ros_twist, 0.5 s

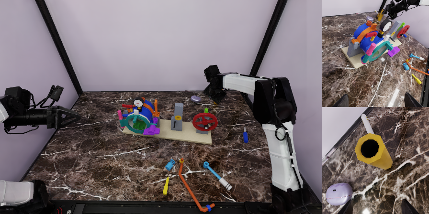R 561 -305 87, 58 -24 -77, -66 -70 -28, 59. L 264 323 221, 43 -82 -38, -72 -56 41, 71. Camera -173 -25 634, 76 3 -65, 2 -100 -2

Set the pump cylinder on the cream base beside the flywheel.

right_twist: {linear: {x: 0.017, y: -0.012, z: -0.024}, angular: {x: -0.40, y: -0.07, z: 0.01}}
right_gripper: {position: 0.059}
left_twist: {linear: {x: 0.000, y: 0.000, z: 0.000}, angular: {x: 0.00, y: 0.00, z: 0.00}}
left_gripper: {position: 0.070}
